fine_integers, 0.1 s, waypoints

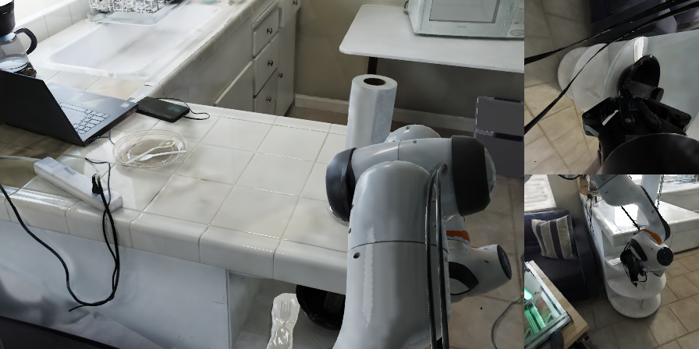R 564 -185 71, 38 61 -70, 34 61 72, 10. Camera -293 185 1037, 83 -12 -55, -15 -99 0
56446,-18486,7109,7063,26058,10907,968

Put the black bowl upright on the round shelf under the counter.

56004,-18452,4973,7573,26334,10662,25
